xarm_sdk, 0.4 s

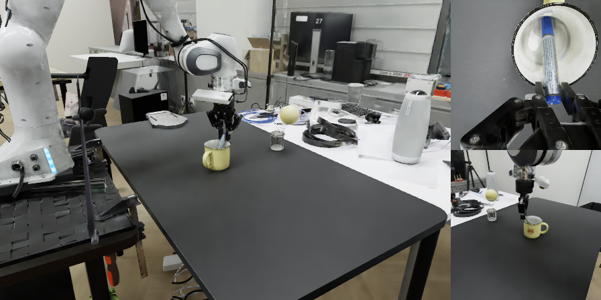R 565 -42 101, 0 0 -100, -48 88 0, 26. Camera 20 -1013 492, 46 81 -37, 87 -49 -1
arm.set_servo_cartesian([565.2, -41.6, 101.1, -179.9, -0.1, -151.2])
arm.set_gripper_position(253)

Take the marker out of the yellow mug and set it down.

arm.set_servo_cartesian([569.5, -38.7, 116.3, -179.9, -0.7, -152.1])
arm.set_gripper_position(0)
